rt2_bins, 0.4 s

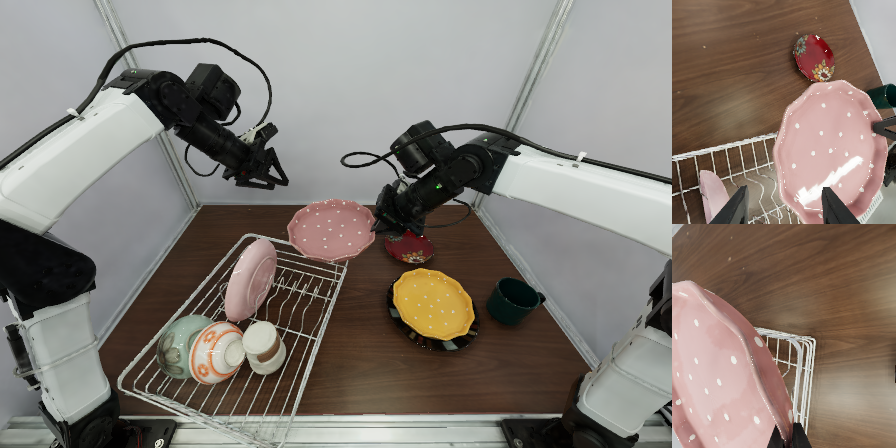R 314 -82 241, 33 48 -81, -19 -81 -55, 4. L 375 133 318, 28 -60 -75, -43 -78 46, 43. Camera -87 6 582, 77 0 -63, 0 -100 0

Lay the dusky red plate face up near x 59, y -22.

0 128 128 128 129 128 128 255 128 129 128 128 127 128 136
